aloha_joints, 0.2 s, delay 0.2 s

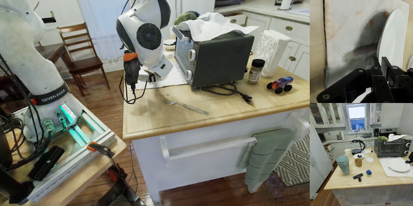R joints -37 12 0 -148 73 132 -61, 403 -130 52, 46 56 -69, 44 53 72, 10. Camera -43 -640 396, 51 59 -62, 69 -71 -11
[-0.652, 0.208, 0.001, -2.580, 1.275, 2.298, -1.066, 0.11]

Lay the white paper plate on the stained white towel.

[-0.671, 0.259, -0.012, -2.547, 1.274, 2.275, -1.094, 0.11]
